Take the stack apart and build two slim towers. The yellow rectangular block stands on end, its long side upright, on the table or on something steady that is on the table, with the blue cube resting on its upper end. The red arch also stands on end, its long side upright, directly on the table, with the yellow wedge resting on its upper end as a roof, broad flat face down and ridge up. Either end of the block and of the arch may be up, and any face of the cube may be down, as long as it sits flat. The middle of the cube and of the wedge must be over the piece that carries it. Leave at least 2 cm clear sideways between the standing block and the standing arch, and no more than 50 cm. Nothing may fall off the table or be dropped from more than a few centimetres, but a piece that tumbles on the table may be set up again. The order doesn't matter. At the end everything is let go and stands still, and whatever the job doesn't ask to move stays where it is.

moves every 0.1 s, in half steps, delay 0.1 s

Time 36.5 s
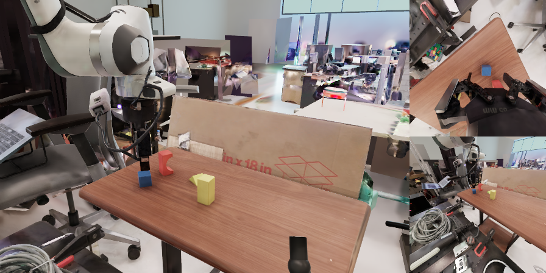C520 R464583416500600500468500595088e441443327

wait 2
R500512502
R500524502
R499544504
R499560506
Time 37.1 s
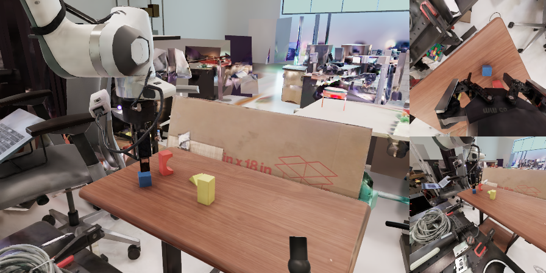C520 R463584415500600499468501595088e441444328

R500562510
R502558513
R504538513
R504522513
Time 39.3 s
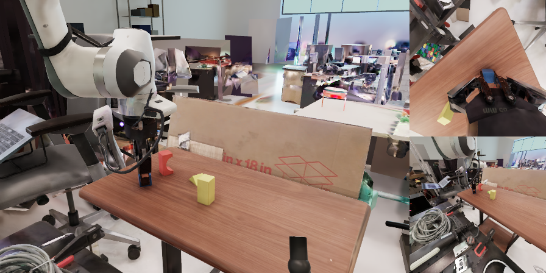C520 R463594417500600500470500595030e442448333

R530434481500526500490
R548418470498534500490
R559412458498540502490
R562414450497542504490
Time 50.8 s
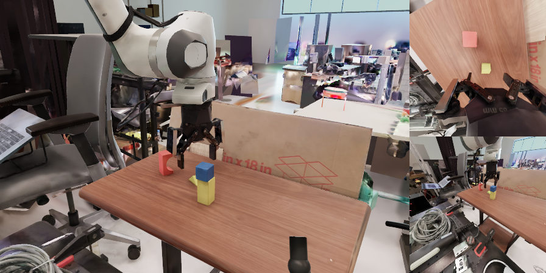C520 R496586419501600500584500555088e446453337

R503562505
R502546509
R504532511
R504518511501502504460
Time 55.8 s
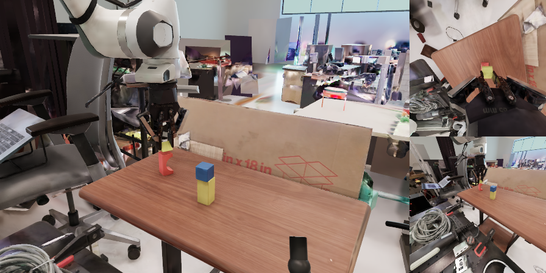C520 R475577432500600499585501553029e438451337

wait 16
R499504496
R501510496
R501516496
R500522498
R502522500
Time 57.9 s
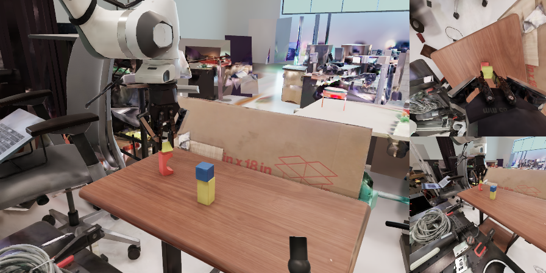C520 R475577431500600499585501553029e438451337

R502522502
R501520504
R501518506
R503516507
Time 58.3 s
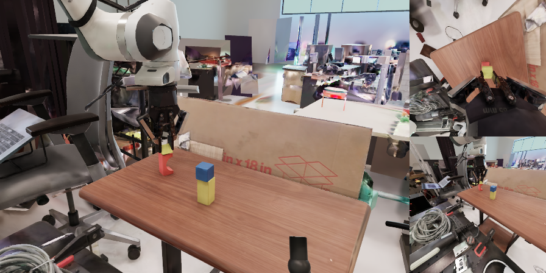C520 R475578431500600499585501553029e438451337

R502514509
R502514509502500500526
R501514508502500500526
R501510506502500500526
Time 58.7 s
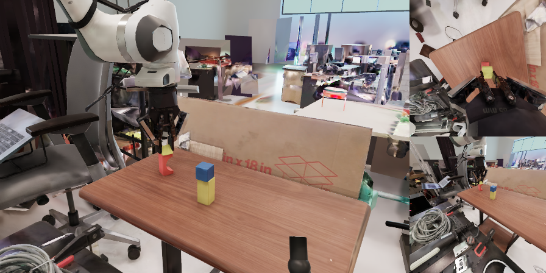C520 R475579431500600499585500553033e438451337

R499506506500500500519
R499500504500500502510
R499498506
R499496506
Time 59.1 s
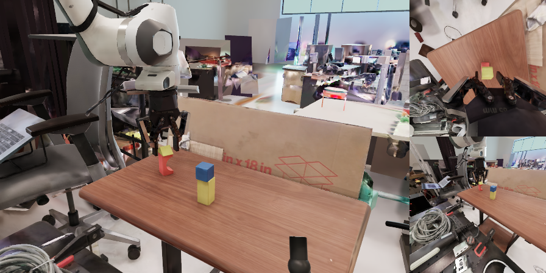C520 R476581431501600499585500553056e438452338

R497498504
hold
hold
hold
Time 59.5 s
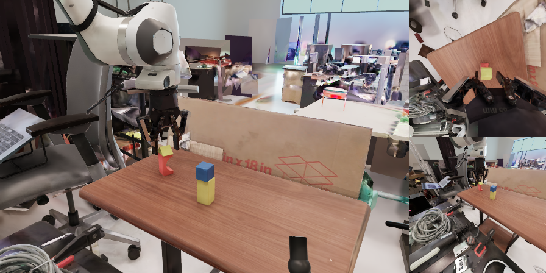C520 R476580432500600500585500553056e438452338

hold
hold
R498486498500500500533
R498474498500500500533
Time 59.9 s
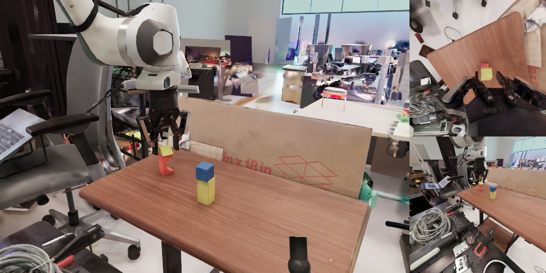C520 R476580432500600500585500553056e438452338

R498452498500500500531
R499432494500500500522
R499414492500500500513
R500406488
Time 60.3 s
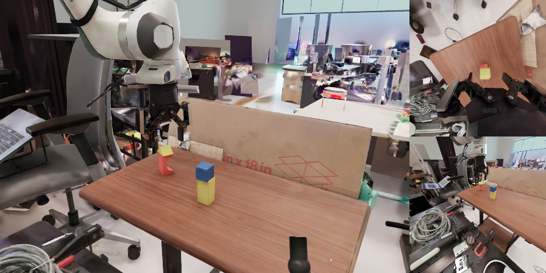C520 R475576433499600500585500553087e438451337

R501416486
R501430482
R503456482
R503476482
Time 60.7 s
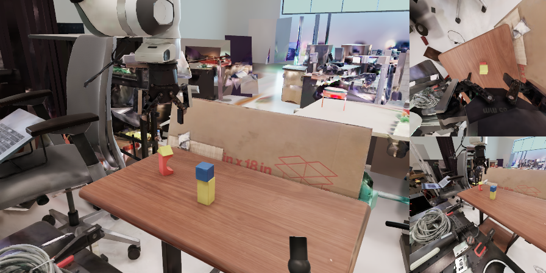C520 R475566434498600501585501553088e437447333

R505488483
R505492483497500495500
R505492485497500495500
R505492485497500495500
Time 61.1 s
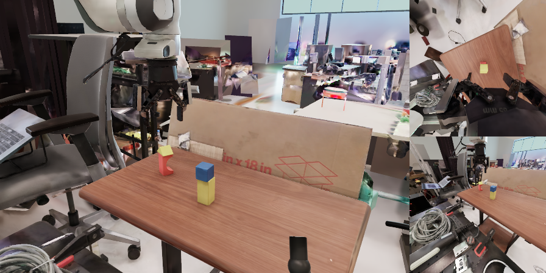C520 R475564433498600501585502553088e437446332

R504492487
R504492489
R502494490
R499498492
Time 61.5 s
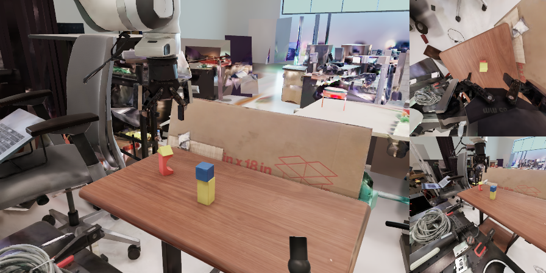C520 R476563433499600500584501554088e437446332

R497500493
R499502496
hold
hold
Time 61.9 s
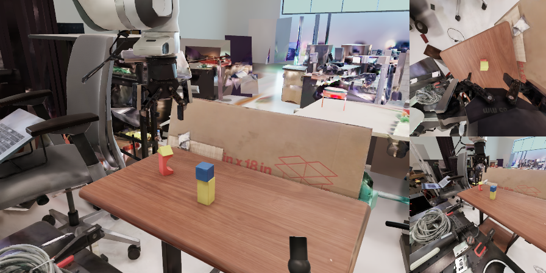C520 R475562431500600499585501553088e437445331

hold
hold
hold
hold
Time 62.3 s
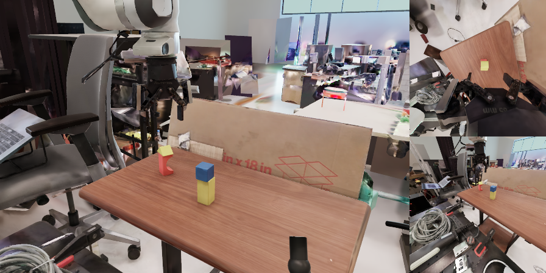C520 R475563431499600499585501553088e437445331

hold
hold
hold
hold
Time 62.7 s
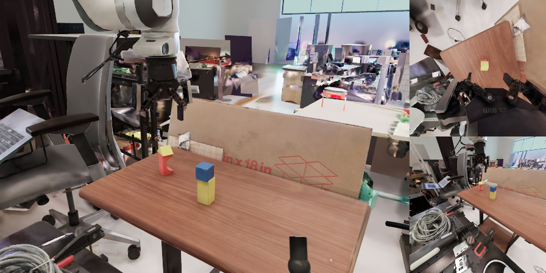C520 R475563431499600499585501553088e437445331

hold
hold
hold
hold
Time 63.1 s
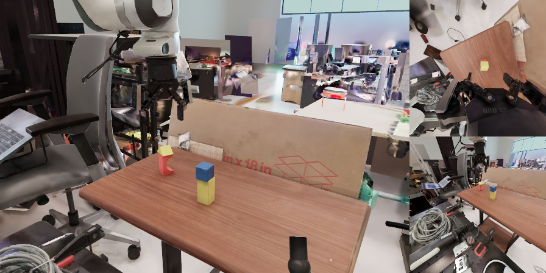C520 R475563431500600499585501553088e437445331

hold
hold
hold
hold
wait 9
done
